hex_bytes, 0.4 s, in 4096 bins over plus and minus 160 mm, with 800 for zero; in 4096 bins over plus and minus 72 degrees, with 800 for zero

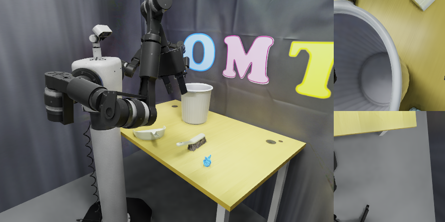R 35 193 748, 33 94 -3, 52 -21 -83, 80. L 95 297 1557, -3 78 -63, -86 30 41, 71. Camera 627, 0 34 94, 100 0 0

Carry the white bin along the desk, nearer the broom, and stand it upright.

80080080080080080000076E81C8B47FB80780838A
